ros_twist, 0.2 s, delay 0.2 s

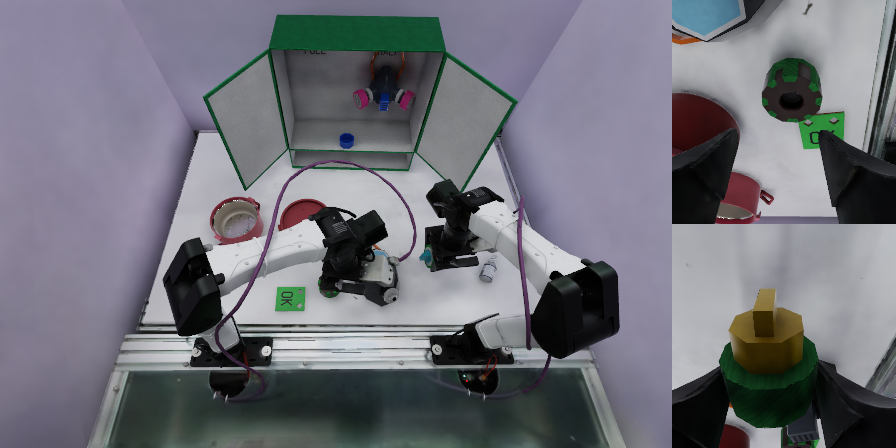R 217 -220 95, 2 -16 -99, -100 -7 -1, 62. L 167 39 117, 3 -15 -99, -98 19 -6, 68. Camera -107 37 850, 49 0 -87, -1 -100 0

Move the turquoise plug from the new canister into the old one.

right_twist: {linear: {x: -0.004, y: 0.101, z: 0.102}, angular: {x: 0.89, y: 0.18, z: 0.22}}
right_gripper: {position: 0.021}
left_twist: {linear: {x: 0.038, y: -0.137, z: 0.180}, angular: {x: -0.79, y: 0.06, z: 0.50}}
left_gripper: {position: 0.044}
